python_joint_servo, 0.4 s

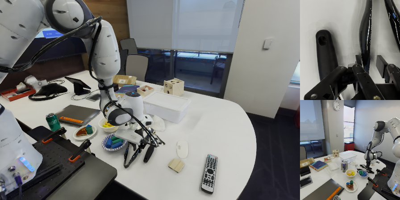R joints -31 48 0 -130 -3 177 -33, 405 -231 23, -2 2 -100, -8 100 2, 32. Camera -60 -619 642, 75 47 -46, 51 -86 -4
arm.servo_j([-0.537, 0.831, 0.004, -2.277, -0.047, 3.096, -0.584])
arm.gripper.move(0.032)

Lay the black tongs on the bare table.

arm.servo_j([-0.527, 0.859, -0.003, -2.257, -0.049, 3.126, -0.589])
arm.gripper.move(0.000)
